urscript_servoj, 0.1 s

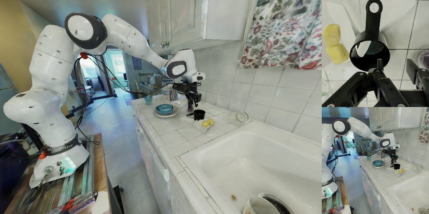R joints -4 31 -9 -93 10 139 -12, 738 -154 318, 27 -3 -96, 11 99 0, 40. Camera 214 -600 585, 46 80 -38, 85 -52 -7
servoj([-0.0745, 0.5426, -0.1636, -1.6225, 0.1713, 2.4293, -0.2044])
rq_move(140)

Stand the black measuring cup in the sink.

servoj([-0.0499, 0.5980, -0.1883, -1.5398, 0.1363, 2.3809, -0.1449])
rq_move(139)
